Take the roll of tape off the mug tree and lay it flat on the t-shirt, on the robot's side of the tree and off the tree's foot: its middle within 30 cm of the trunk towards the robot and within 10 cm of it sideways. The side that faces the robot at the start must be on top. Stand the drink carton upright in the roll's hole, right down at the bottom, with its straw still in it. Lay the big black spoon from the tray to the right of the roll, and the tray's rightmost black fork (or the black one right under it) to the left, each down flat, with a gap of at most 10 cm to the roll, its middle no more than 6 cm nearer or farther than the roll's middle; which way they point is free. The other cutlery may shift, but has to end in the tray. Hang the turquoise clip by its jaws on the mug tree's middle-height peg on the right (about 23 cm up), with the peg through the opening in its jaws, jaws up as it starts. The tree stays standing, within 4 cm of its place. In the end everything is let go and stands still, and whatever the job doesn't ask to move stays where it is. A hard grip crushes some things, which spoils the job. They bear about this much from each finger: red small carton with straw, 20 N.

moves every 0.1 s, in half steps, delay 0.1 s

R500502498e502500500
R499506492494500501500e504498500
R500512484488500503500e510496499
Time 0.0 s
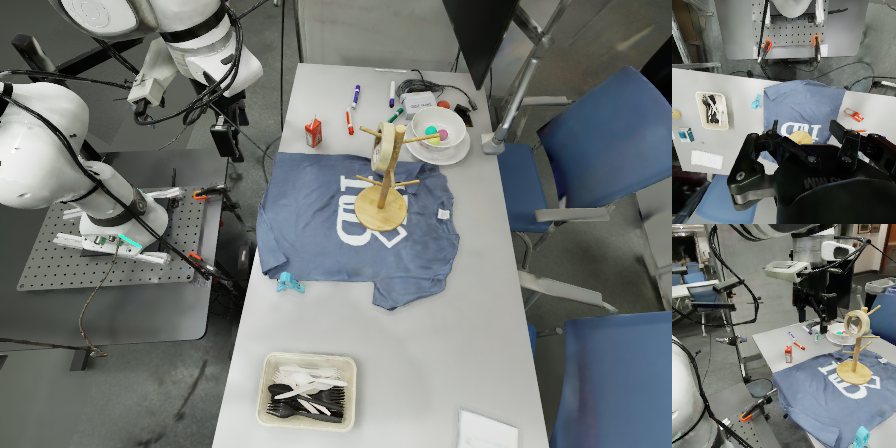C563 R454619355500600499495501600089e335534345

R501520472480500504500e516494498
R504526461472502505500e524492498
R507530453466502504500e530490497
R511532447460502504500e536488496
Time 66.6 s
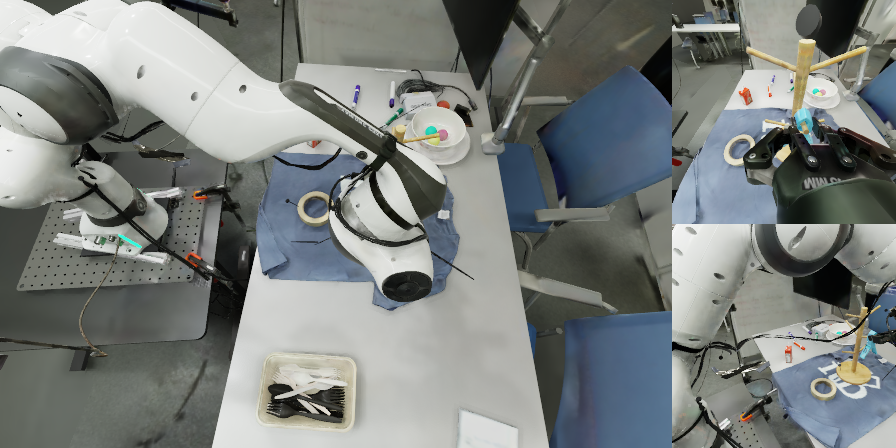C563 R534653359509550586599499490033e428562336

hold
hold
R496498502
R496496502
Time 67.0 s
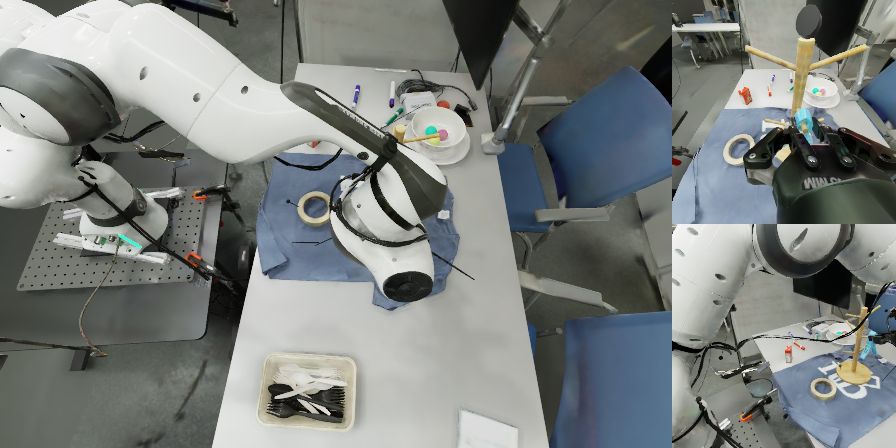C563 R534653359509550586600499490033e428562336

R496496500
hold
hold
hold
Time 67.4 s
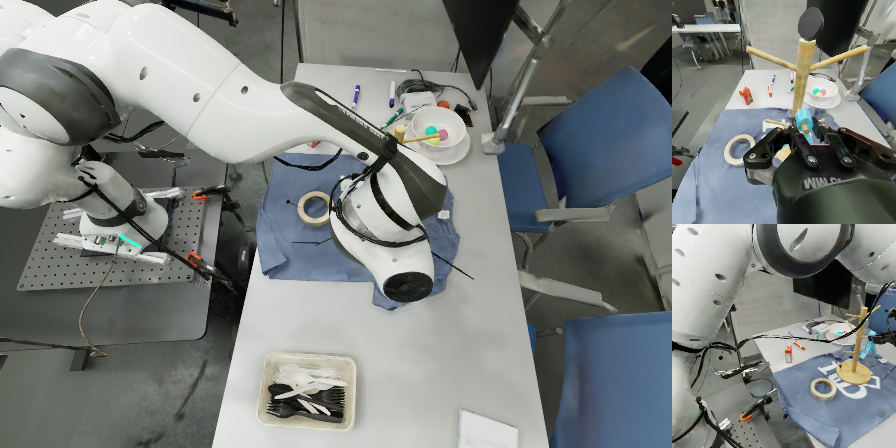C563 R534653359508550586600500491033e428562336

hold
hold
R500498500500500500530
R500498500500500500530
R500498500500500500528
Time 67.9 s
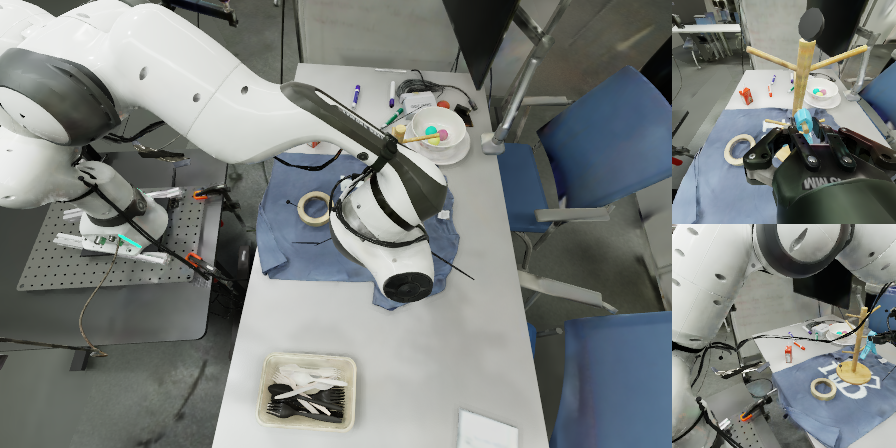C563 R534653359508550586600500491041e428562336

R500498500500502500515
hold
hold
hold
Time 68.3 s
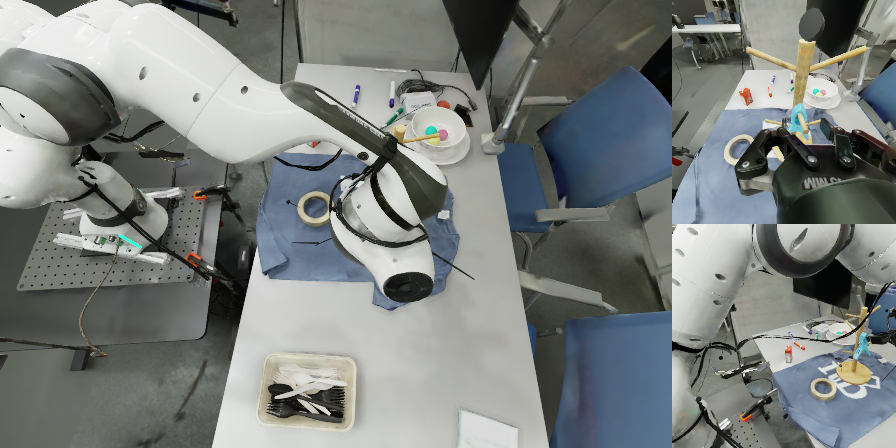C563 R534653359508550586600500490062e428562336

hold
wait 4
R497478486
R495454472
R493438448
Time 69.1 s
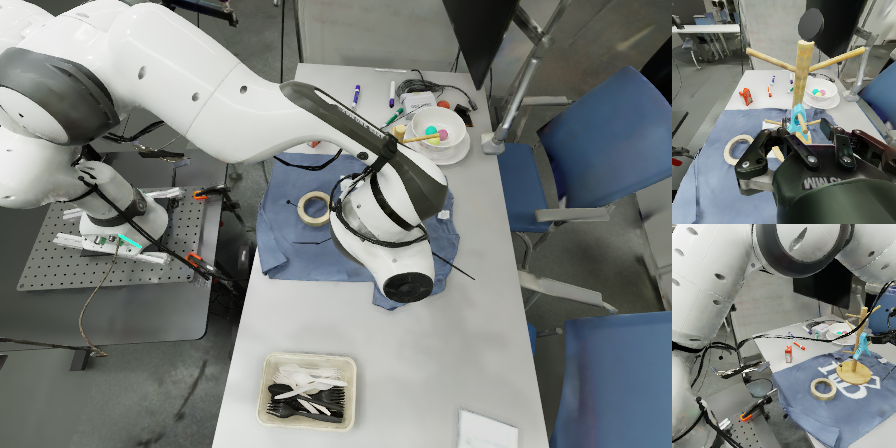C563 R534651358509550586599499489062e428561336

R486430427
R479448410498492500460
R476472400494488501460
R474496402490484501460
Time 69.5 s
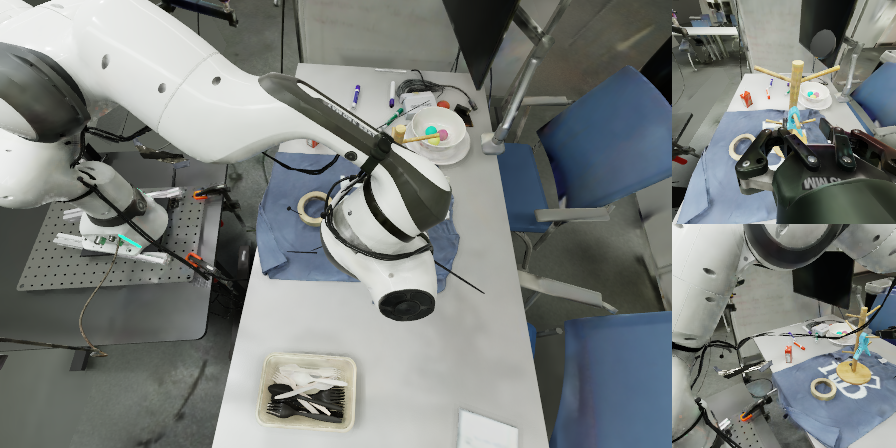C563 R533641347512549586599498488044e425559333

R470524409482474500471
R467546413476466499486
R470558425476462497495
R470566423474460497500
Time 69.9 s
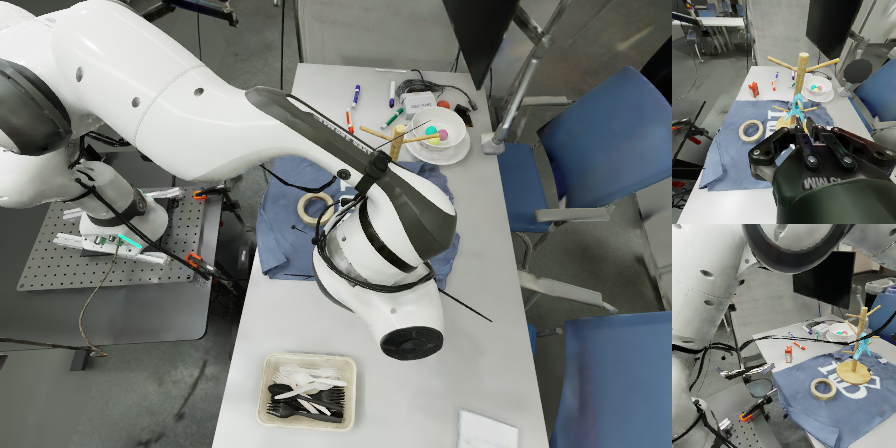C563 R529641335506554584600497494015e425560329

R467568417473458495500
R467562419476460497500
R467560413474460497500
R464560409473460495500
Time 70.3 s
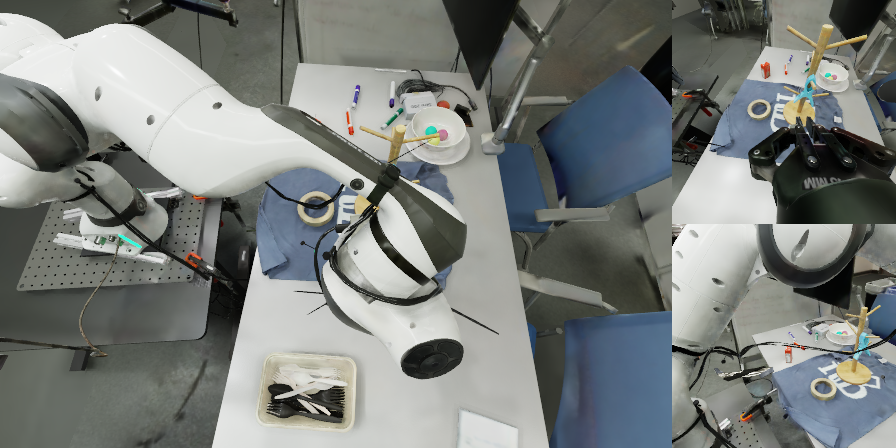C563 R524648326496563577599494510015e428565327

R465556415476462497500
R463556413476460497500
R460558410474458497500
R463556413474460497500
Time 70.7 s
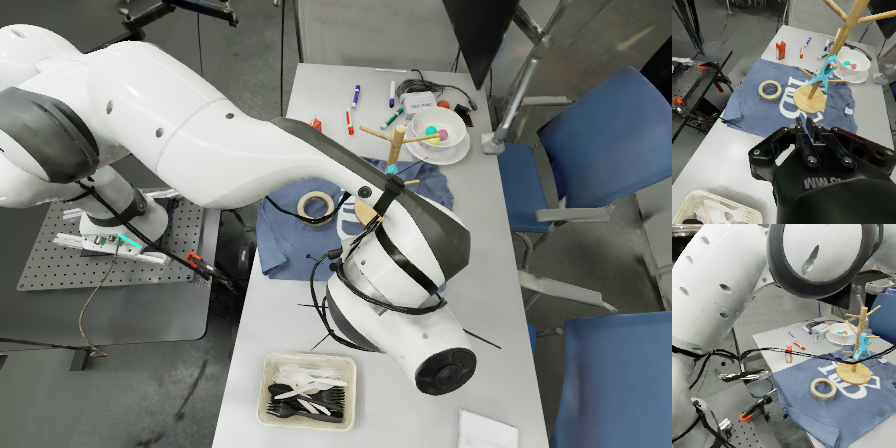C563 R520654315488572568597493525015e430569325

R463556411474460499500
R462558407474460497500
R467556411474462497500
R466558409474462497500
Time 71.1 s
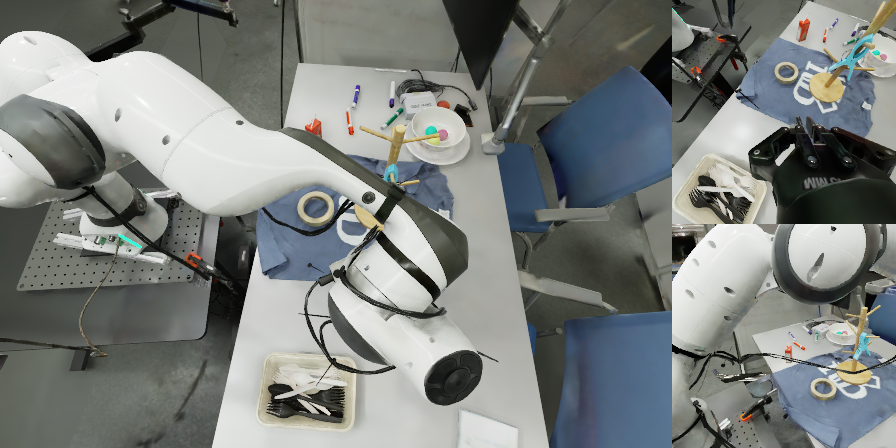C563 R514660305480579558591494540015e431571324

R466560407471460495500
R467556415474462497500
R465558413475460493500
R459558414477460488500
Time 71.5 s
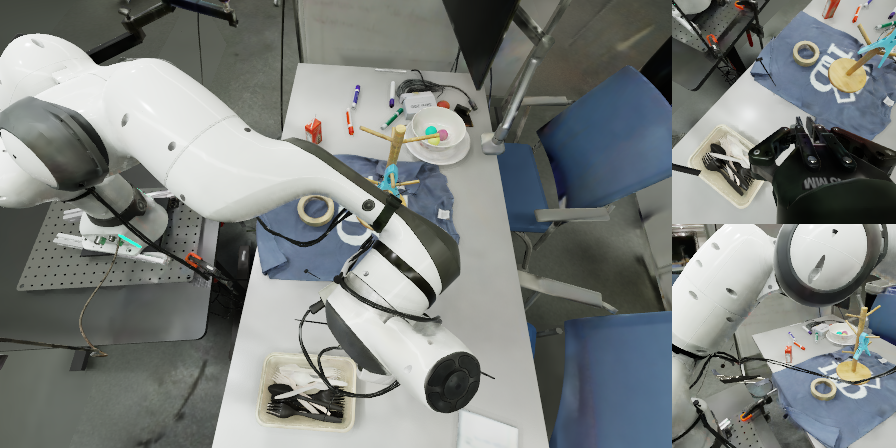C563 R510666293476586545585495553015e431572324

R459554418481462488500
R451552419483462488500
R447546419482460486500
R450538427483462488500
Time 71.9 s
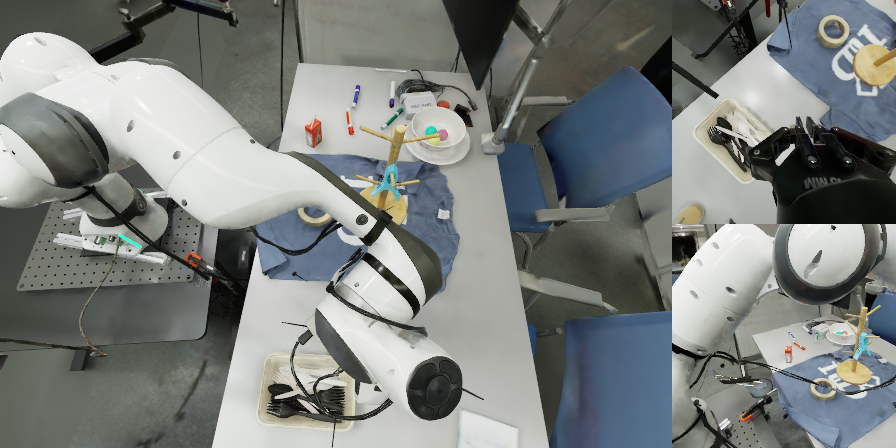C563 R507675281478591534575494566015e431571324

R448536427483462488500
R448534427482460486500
R451532431485462488500
R448536429485460488500
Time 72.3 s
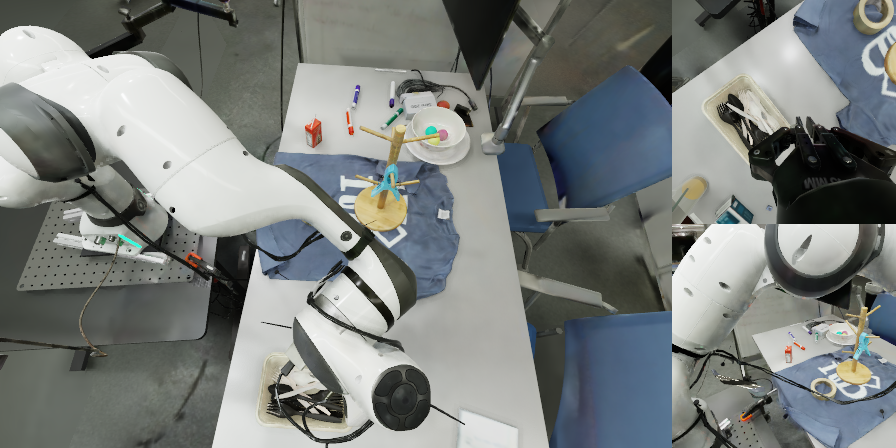C563 R502681270483596524564492576015e430569324

R448538427485460488500
R453534431485462488500
R452536427485460488500
R452534429485460488500
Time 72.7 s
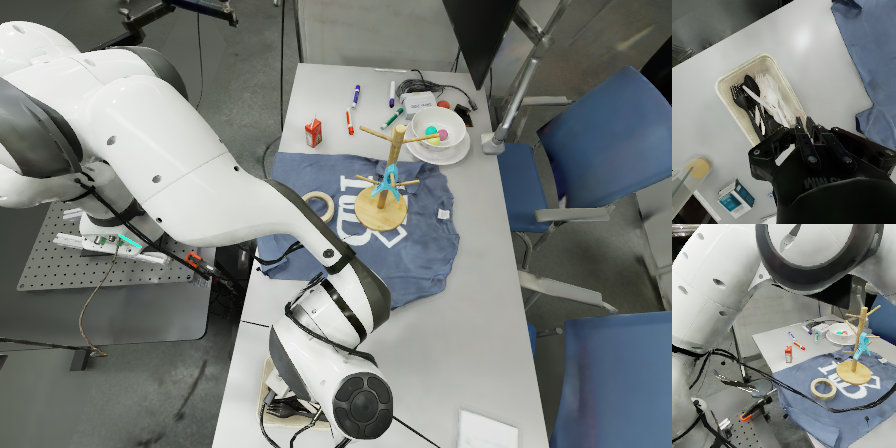C563 R497688258490599513550493586015e428567323

R457532432487462487500
R465520455491470493500
R472516465493474493500
R481514474493474493500
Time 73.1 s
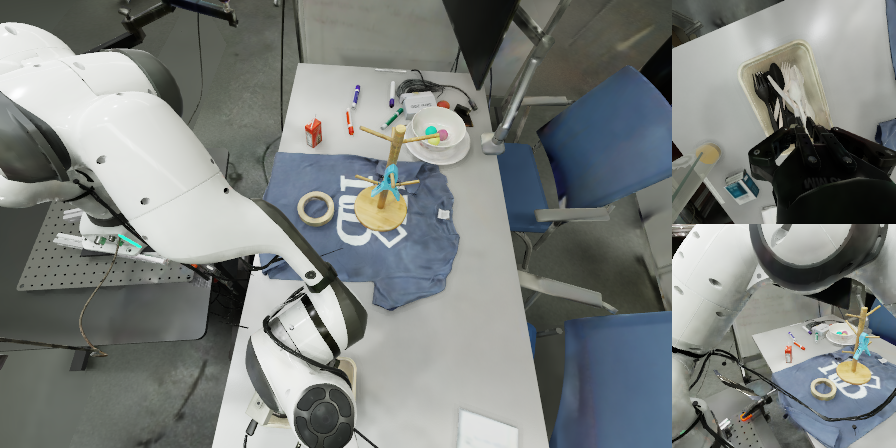C563 R491692248494600506539496592015e427566321

R485514475493476493500
R486514479495478494500
R488512483498480496500
R490508485498480496500
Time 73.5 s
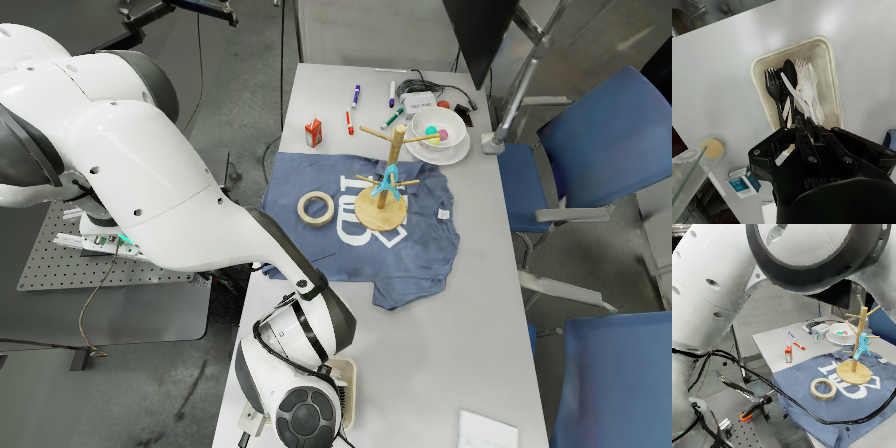C563 R489695244497600502533499594015e426566320

R493508487500482496500
R493508487500482496500
R493510489500482496500
R495508490500484496500
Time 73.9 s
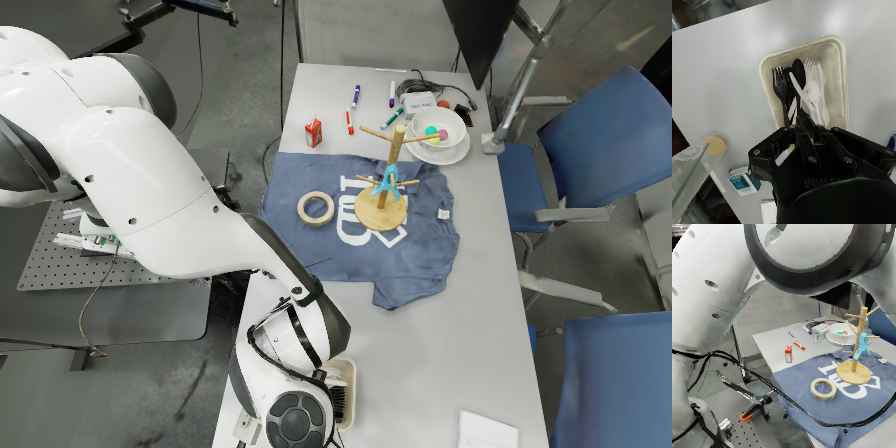C563 R488696242499600501529499596015e425566319

R498506496500488496500
R502504502500488498500
R503502506502490498500
R503502506502490498500
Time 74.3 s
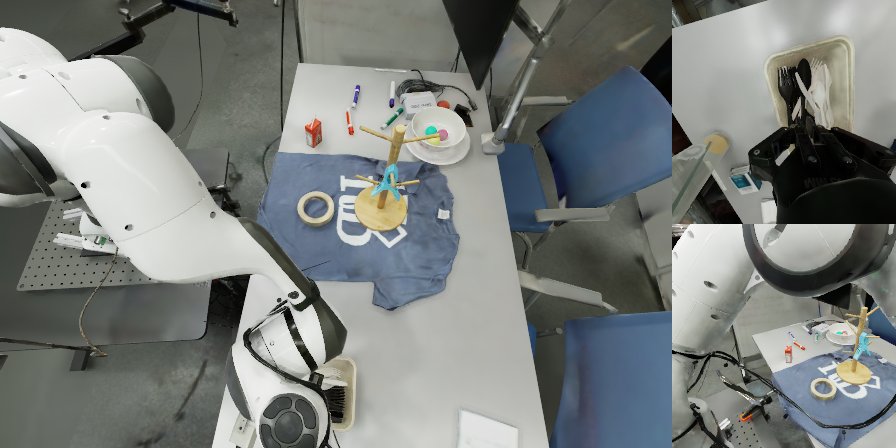C563 R487696241500600500528500596015e425566318

R503502506502490500500
R500500504502492500500
hold
hold
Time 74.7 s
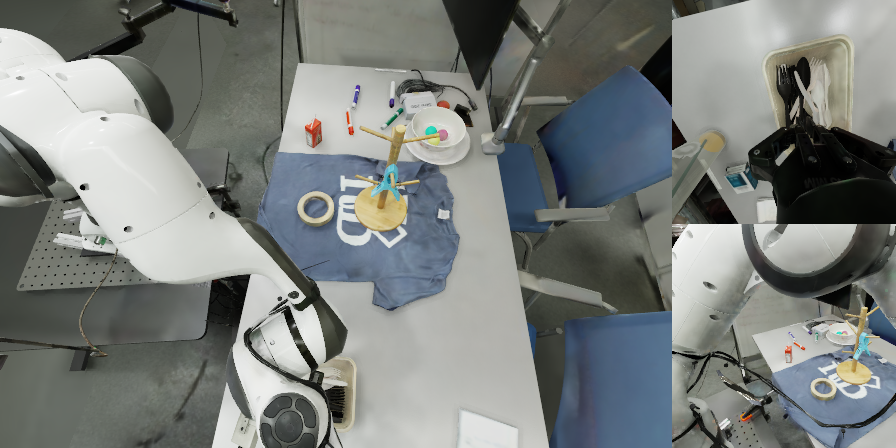C563 R488696241501600501525499597015e425566317

hold
hold
hold
hold
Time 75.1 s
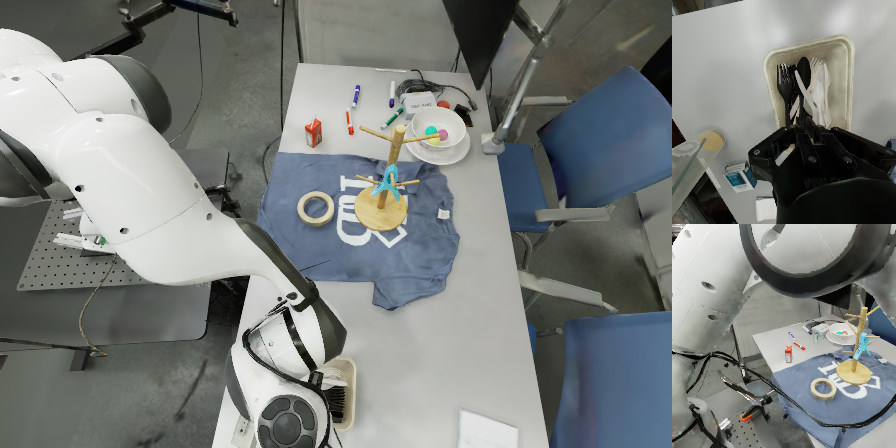C563 R488696241501600501524499597015e424565317

hold
hold
hold
hold
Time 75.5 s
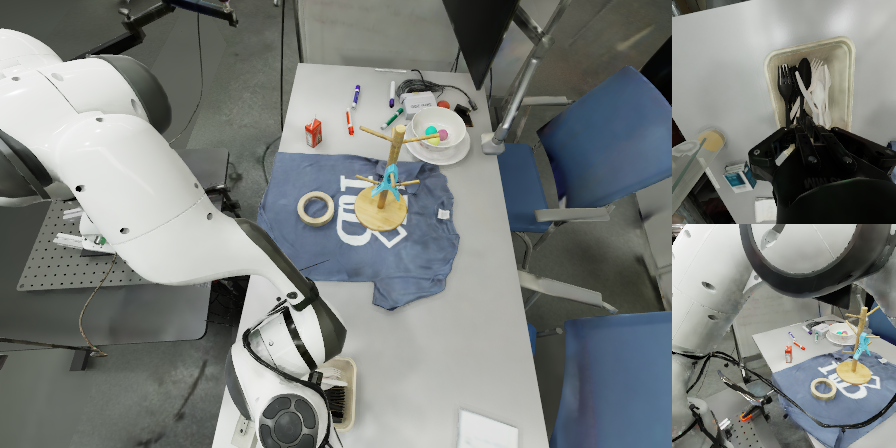C563 R487696241500600501523499597015e424566317

R500514504
R501526506
R503534506
R504532502
R506534495
R507534489
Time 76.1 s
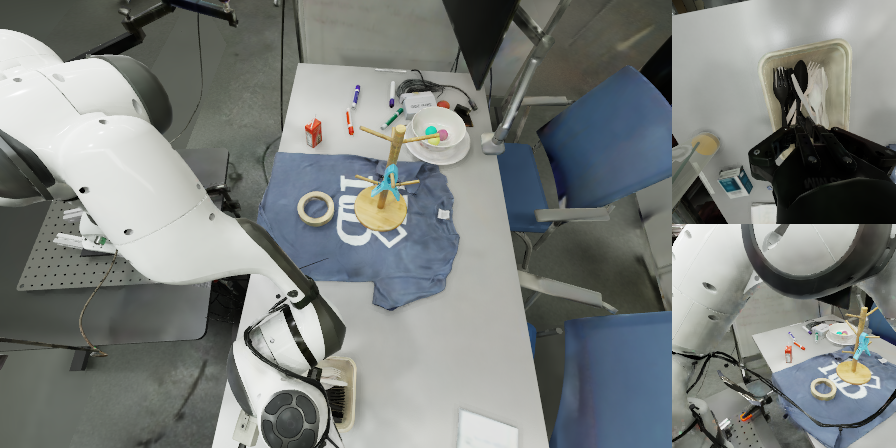C563 R487698243500600502523498597015e425566317

R507536487
R509536487
R511536487
R511536489
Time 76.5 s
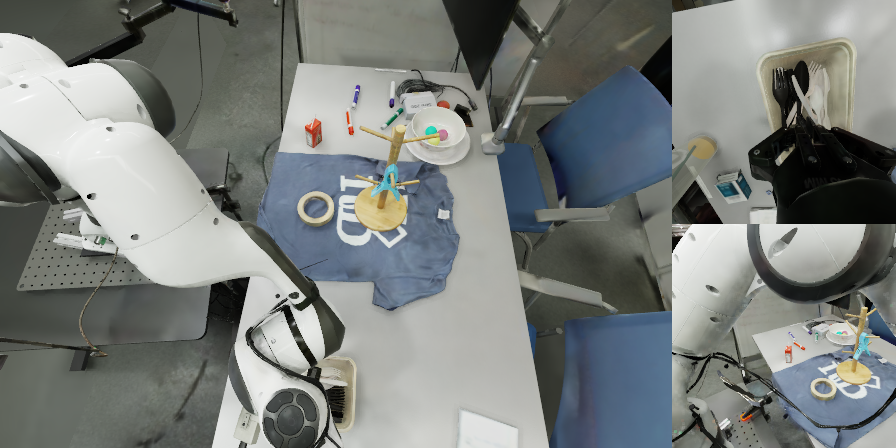C563 R486701244499600502523498597015e425567317

R513530487
R513524487
R515520486
R515516486
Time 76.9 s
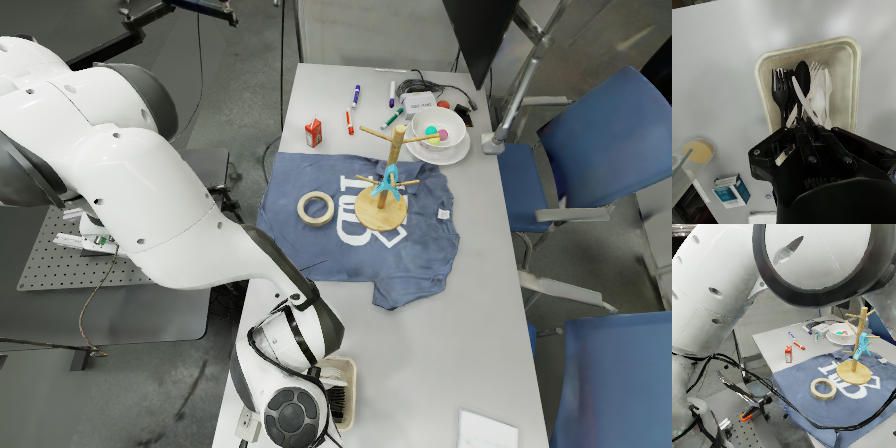C563 R486703244499600502523498597015e426568316

R515516486498504496500
R515516486
R515516488
R513514491
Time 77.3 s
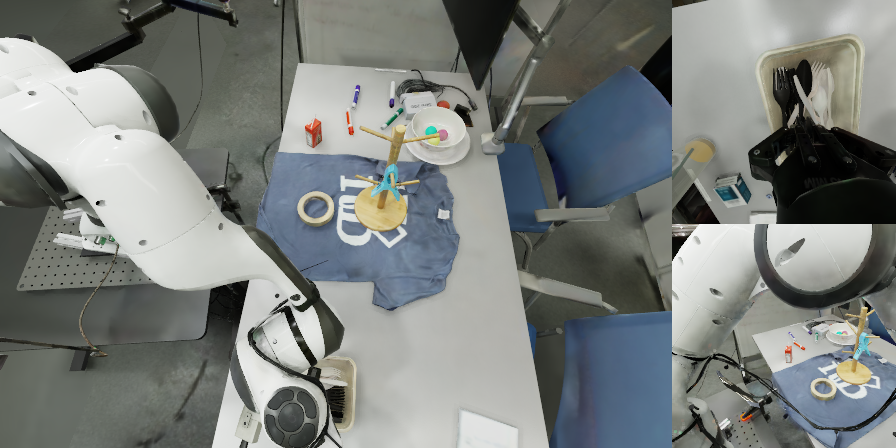C563 R486704243499600501523499597015e426569316

R512508495
R508504497
R504498500
R500496502
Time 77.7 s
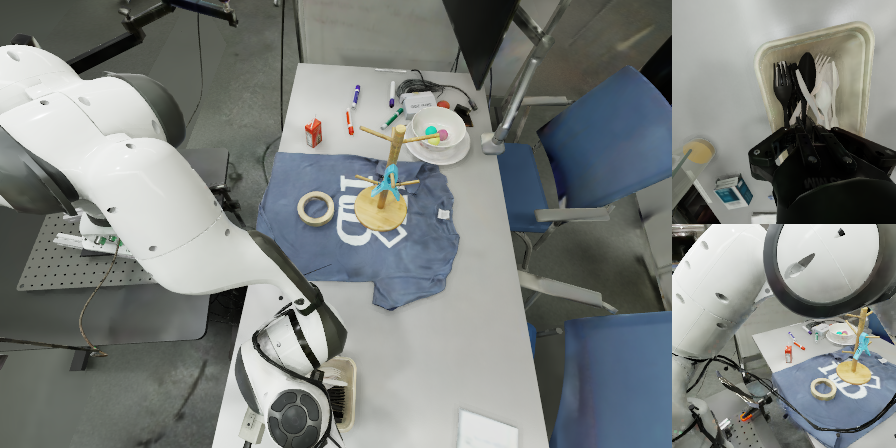C563 R488706242500600501524499597015e427571315

R498494502
R496496502
R496496502
R496496502
R496496502
R496496502
R496496502
R496496502
R496496502
R496496502
R496496502
R496496502
R496498502
R494498503
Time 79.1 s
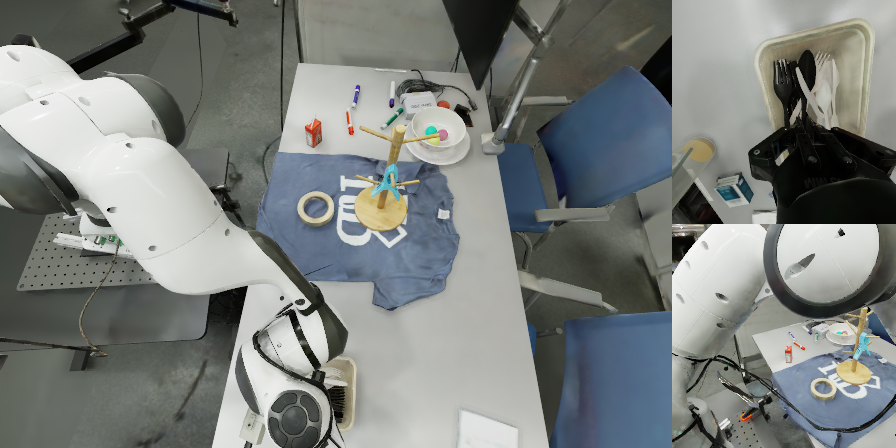C563 R488705242501600501524499597015e427571315

R494500503
R496500502
hold
hold
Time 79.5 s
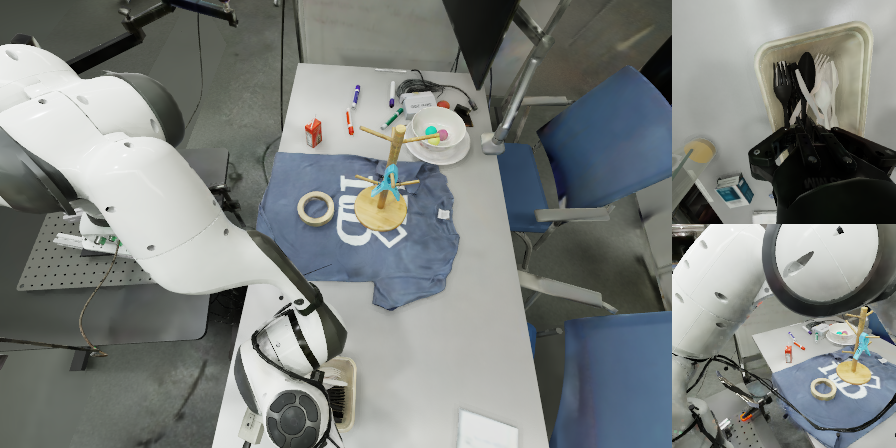C563 R488705242501600501525499597015e427571315

hold
R500504502
R500508502
R500514500
R502518500
R504516500
R506514499
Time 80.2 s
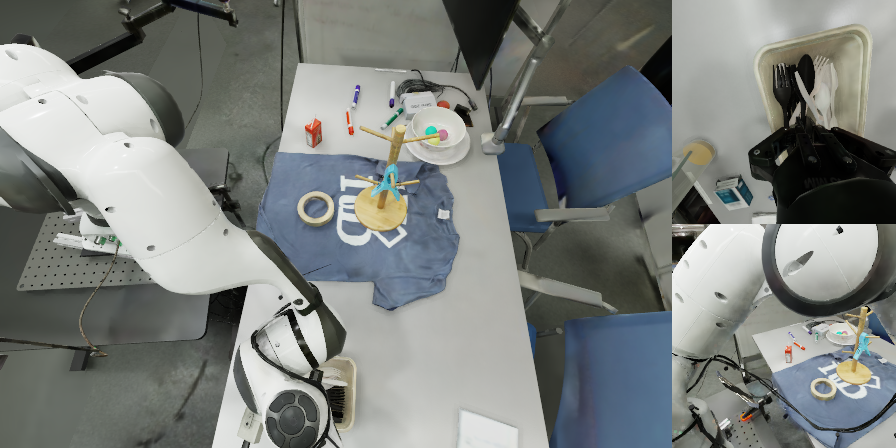C563 R487706242500600501525499597015e427571315

R506514497
R508514497
R508514497
R508512497
R508512497498500498485
R508512497498500498485
R508510495498500498487
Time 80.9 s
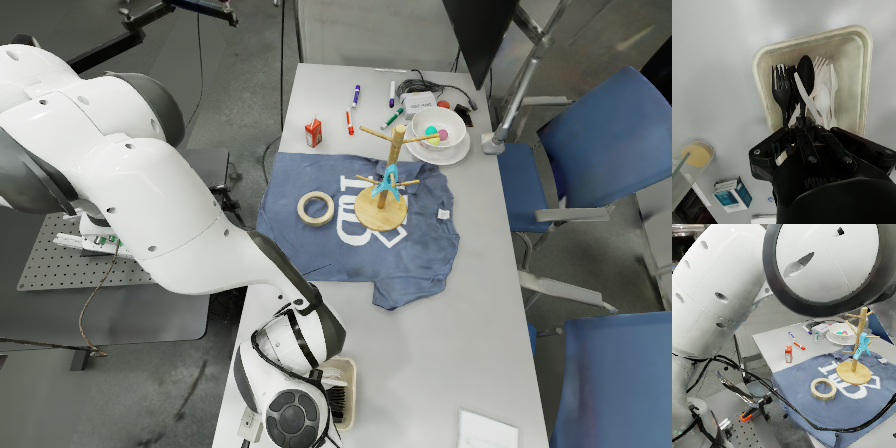C563 R487707243500600501524499597008e427571315

R506506495498500500493
R506504495500500500493
R506502495500500500493
R506502495
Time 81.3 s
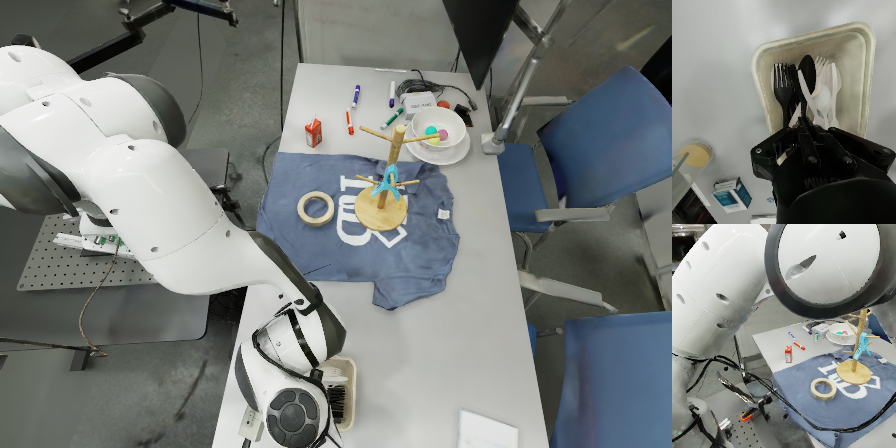C563 R487707243500600501524499597008e427571315

R504502496
R502502498
hold
R499494494
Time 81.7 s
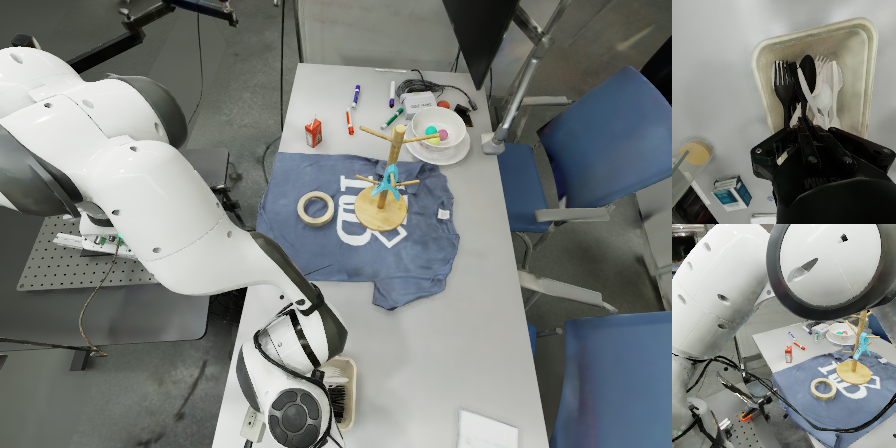C563 R488707242501600501524499597008e428572315

R501486490
R504476479
R505470473
R503456472
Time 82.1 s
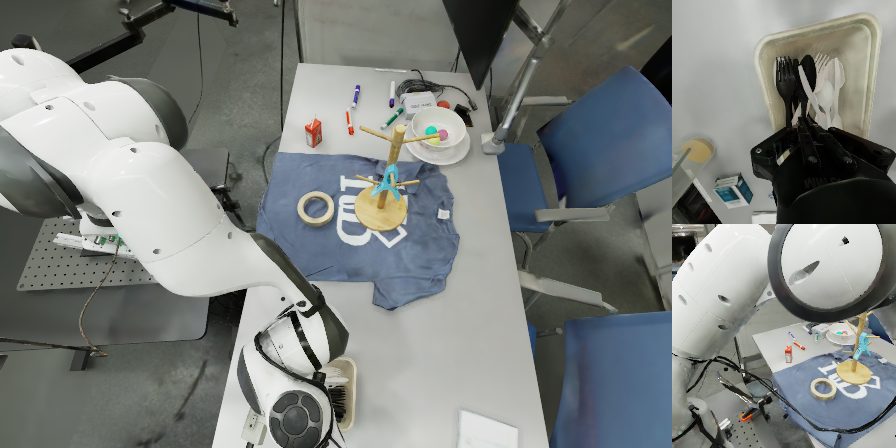C563 R489707241501600500524499597008e428572315

R501446474
R496418482
R493392491
R488404499
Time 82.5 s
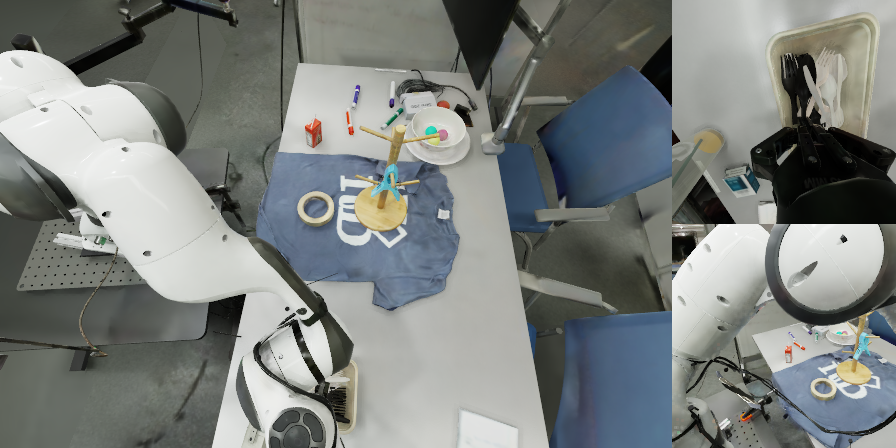C563 R492700236502600501525498597008e426571314

R483424508
R477452510499498506493
R473474511499498508493
R471484511497498510493
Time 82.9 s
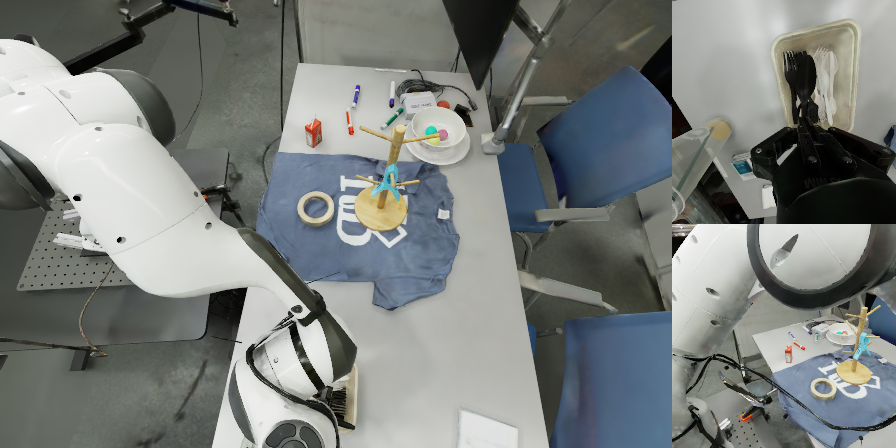C563 R493692236504600502525497597008e425568315

R471484511497498510493
R475482511499498508493
R483482510
R489484507
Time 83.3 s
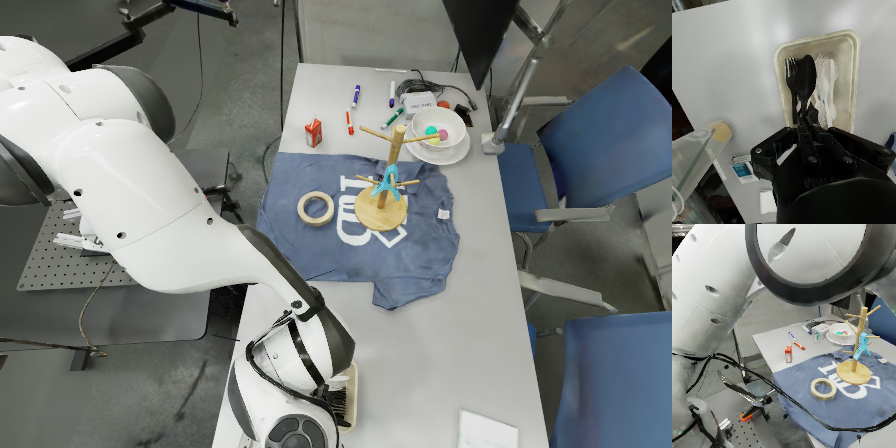C563 R491692236501600501523499597008e425567315

R494490503
R498496500
hold
R502506498
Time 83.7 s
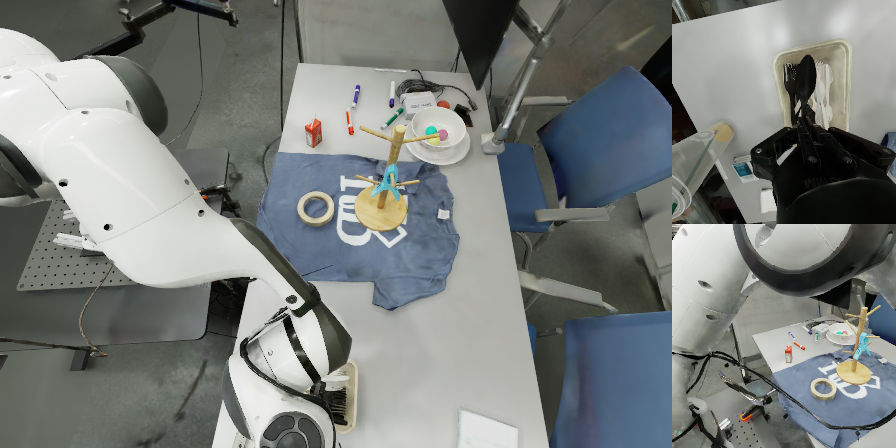C563 R489690237500600501524499597008e423565316

R504506498
R504504498
R506504497
R506504497
R506504497
R504504498
R504504498
R504504496
R504504496
R506504495
R506502495
R506500495
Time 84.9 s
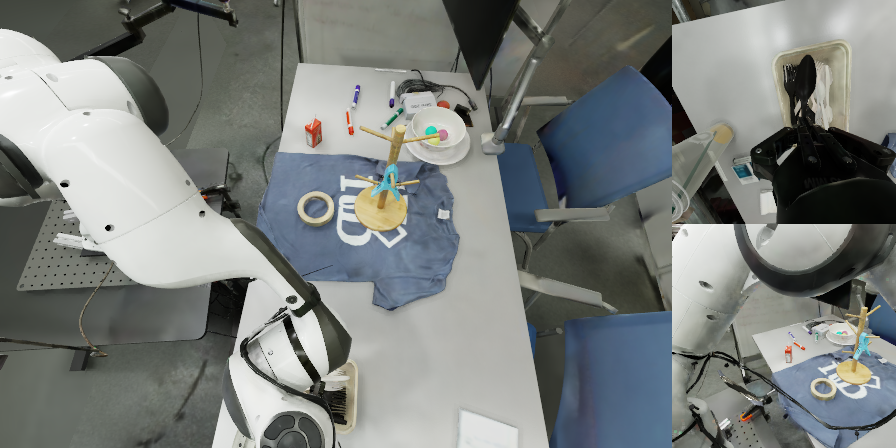C563 R489690237500600501524499597008e424565316

R504500498
hold
hold
hold
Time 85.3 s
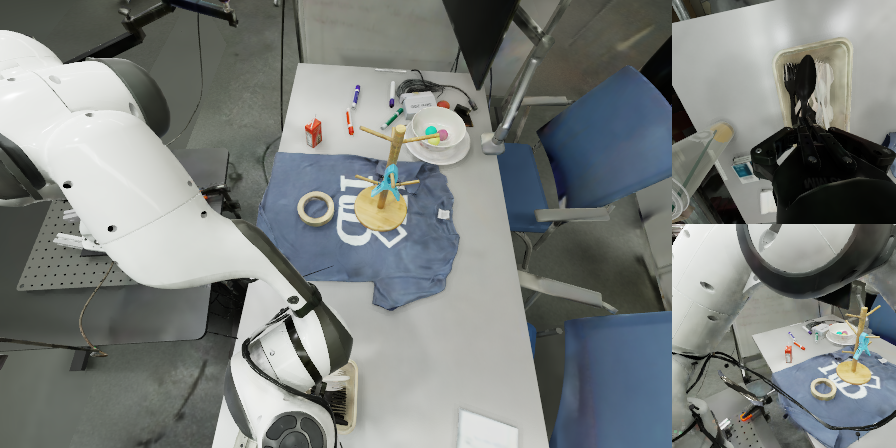C563 R490690237500600501524499597008e424565316

R501500530500498498493
R502502558500496498493
R500502560
R495498583500494500493
R488492596500494500493
R483486608502492498493
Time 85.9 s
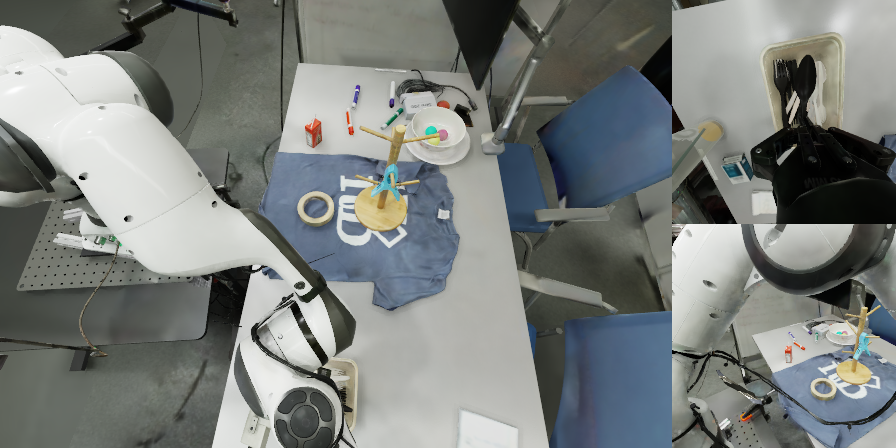C563 R492693244500600500521500598008e425565319

R480482595502494498493
R478482597502494498493
R476482599502492500493
R477486607502492500493
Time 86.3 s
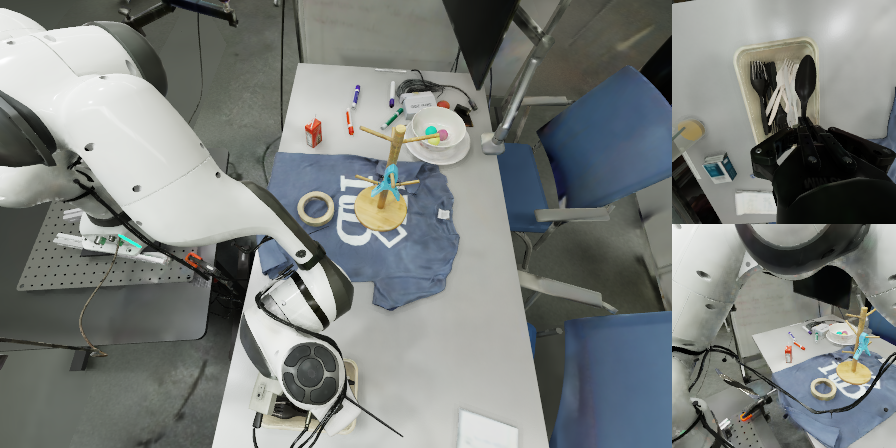C563 R493693256500600500518500598008e424560325

R477486593500494500493
R476486595500494498493
R476486597500492498493
R475488605502492498493
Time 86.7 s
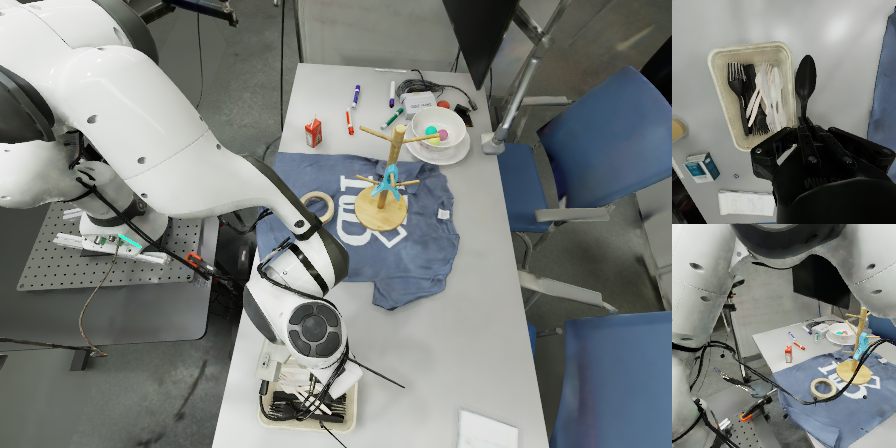C563 R493693269500600500514500599008e422557330

R475486589502492500493
R475486591502492500493
R475486593502492500493
R476486601502492498493
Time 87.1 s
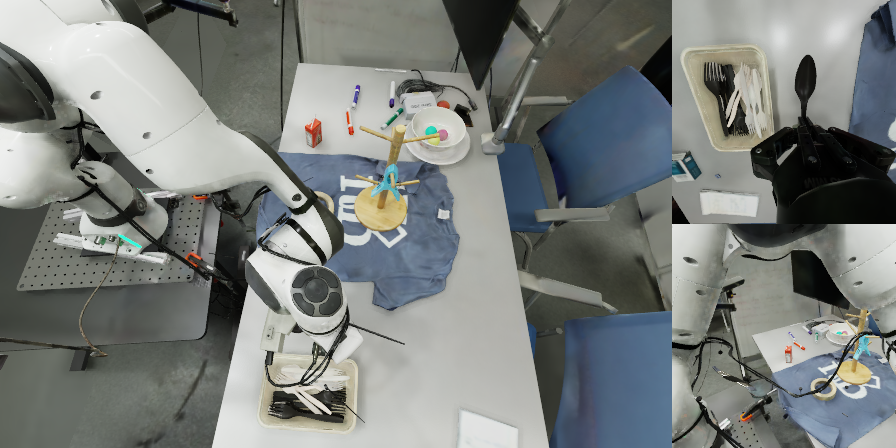C563 R493693281500600500510500600008e420553335

R475486587500494498493
R475486591500494498493
R473486593500494500493
R474486601502492500493
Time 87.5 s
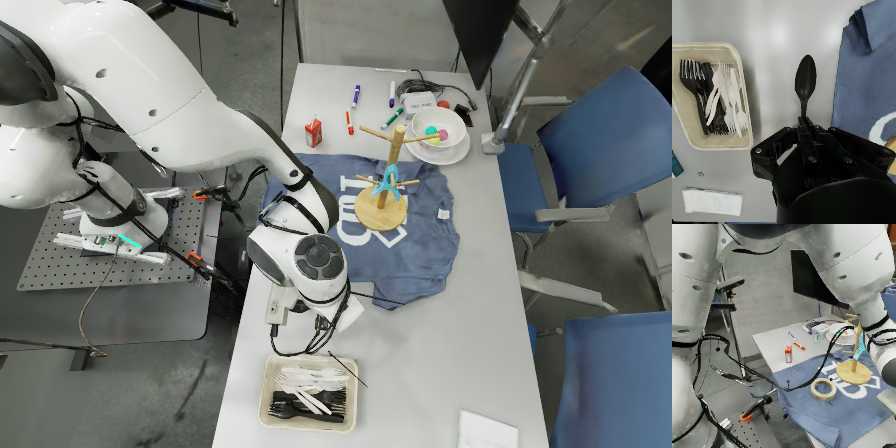C563 R494694295500600500506500600008e418551340

R475486585502494498493
R475486587502492498493
R473488587502492498493
R474488595502492500493
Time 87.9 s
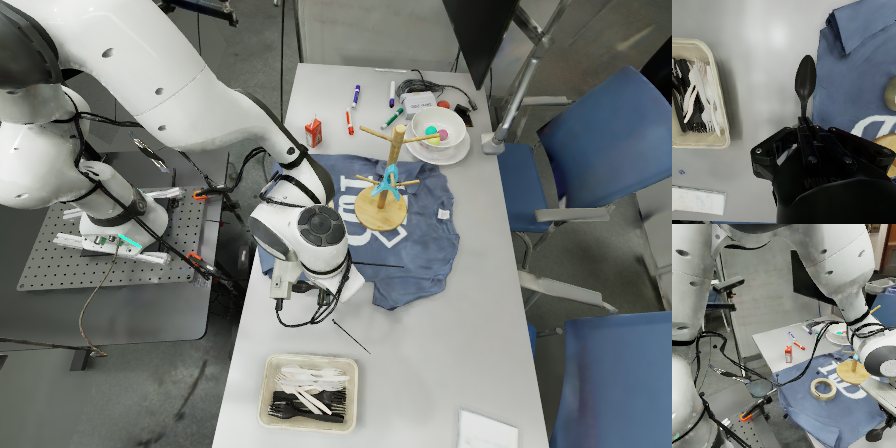C563 R494694308500600500502500600008e417549345

R474488581500494500493
R475486585500494498493
R475486587500492498493
R474488595502492498493
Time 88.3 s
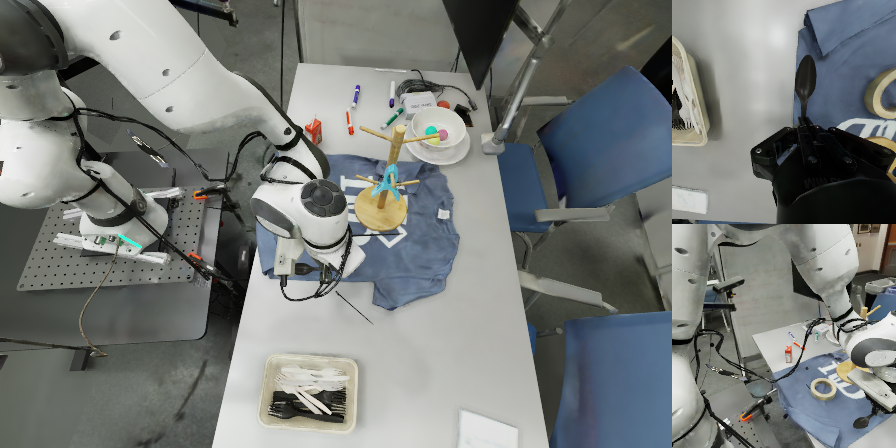C563 R494694319500600500499500600008e416548348

R474488579502494500493
R474490579502492500493
R474494581500492500493
R475496589500492498493
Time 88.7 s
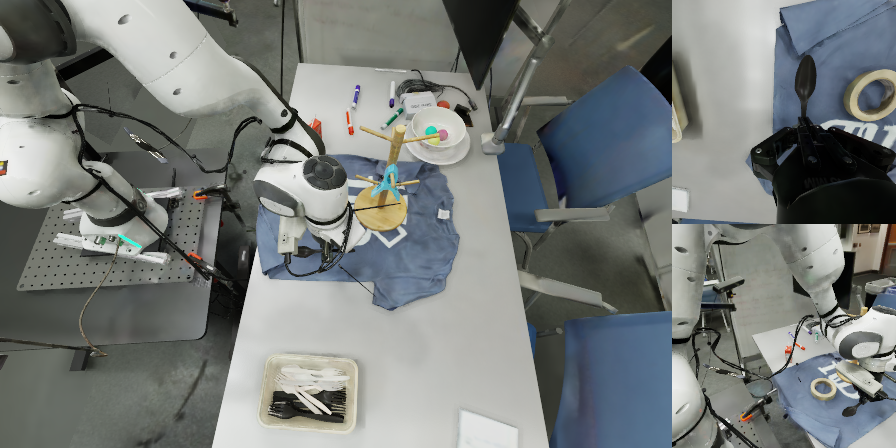C563 R494695332500600500495500600008e415547352

R475496571500494498493
R473522551
R473548529
R475552513
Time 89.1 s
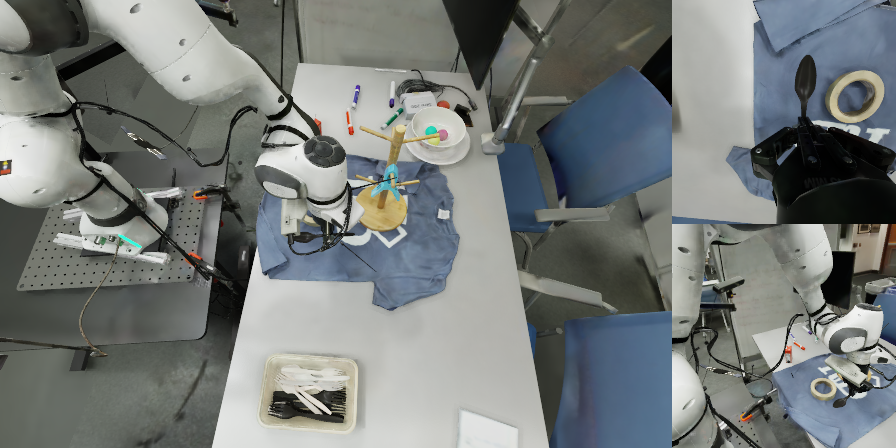C563 R494696343500600500491500600008e415548356

R478562502
R484562500
R488558497
R492554499
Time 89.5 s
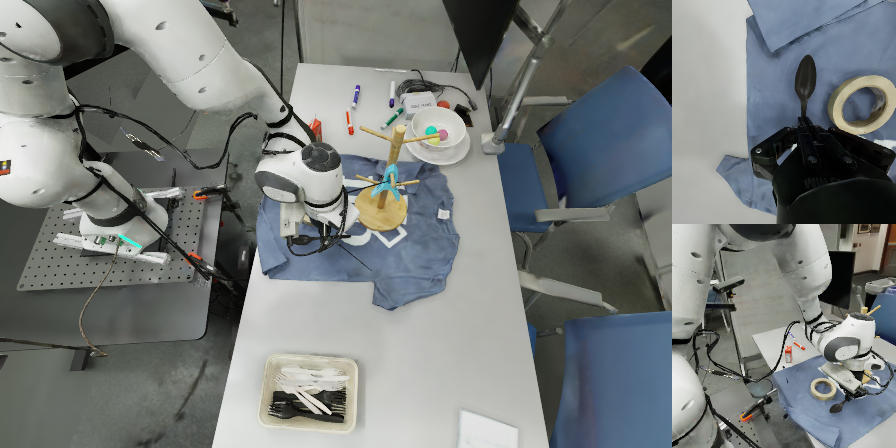C563 R491706344500600498490502600008e419552357

R496536500
R498520500
R498508500
hold
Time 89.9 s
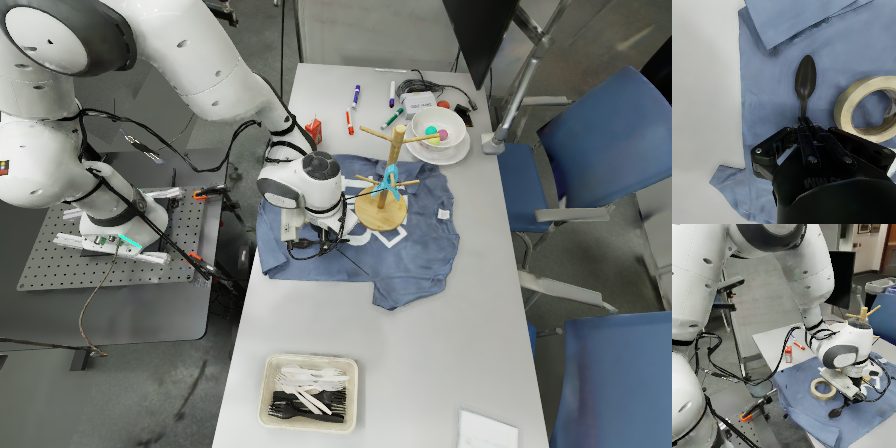C563 R492711344500600499492501600008e422555357

R496498500
R494498499
R494498499502498500521
R494498501502498500521
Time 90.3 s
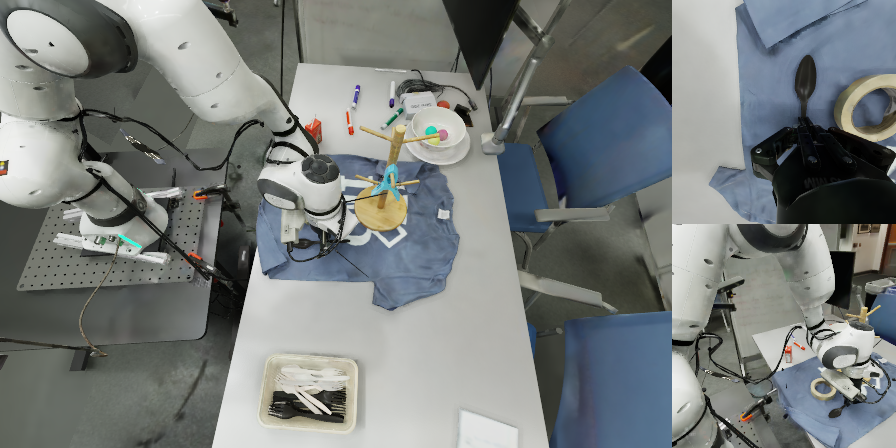C563 R492711344500600500492500600008e423555356

R494498501502498500521
R494498503500500500509
R494496501
R494496501
